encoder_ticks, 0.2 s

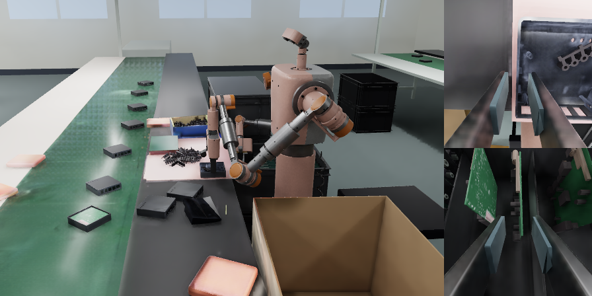R joints 75 -63 -52 -84 65 108 -117, 176 -506 -193, 6 64 -77, 100 -9 0, 27. L joints -133 -97 150 -106 -43 126 -83, 389 106 46, 0 0 -100, -1 -100 0, 19. Camera 524 1712 729, -10 -93 -34, -99 11 0
2902,1327,1454,1097,2790,3275,722,27,530,949,3757,843,1553,3485,1109,19

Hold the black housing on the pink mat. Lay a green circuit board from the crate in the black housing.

2907,1321,1444,1127,2779,3254,700,22,540,956,3766,847,1562,3473,1118,13
